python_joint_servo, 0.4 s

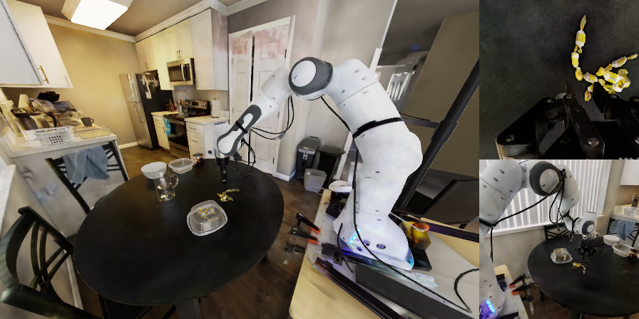R joints -12 40 14 -103 -15 141 -38, 647 5 87, 0 0 -100, -76 65 0, 30. Camera 137 582 573, 51 -75 -41, -82 -57 1
arm.servo_j([-0.215, 0.702, 0.241, -1.800, -0.261, 2.462, -0.666])
arm.gripper.move(0.030)

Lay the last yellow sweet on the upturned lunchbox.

arm.servo_j([-0.257, 0.670, 0.196, -1.962, -0.246, 2.605, -0.663])
arm.gripper.move(0.042)
